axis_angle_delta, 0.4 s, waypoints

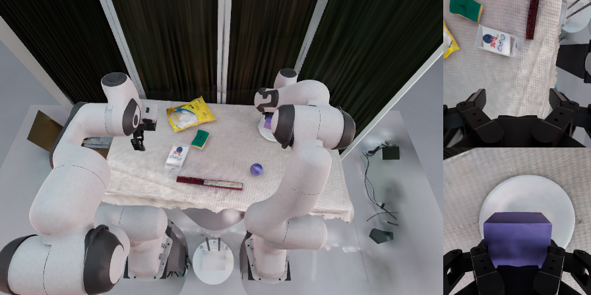R 596 -315 79, -1 0 -100, -36 -93 0, 60. L 332 255 304, 1 0 -100, -100 0 -1, 85. Camera -187 -43 1165, 49 0 -87, 1 -100 1

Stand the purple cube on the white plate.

right position: 0.1 -1.7 -1.5; rotation: 0.02 -0.09 1.00 4.3; gripper: 2.0
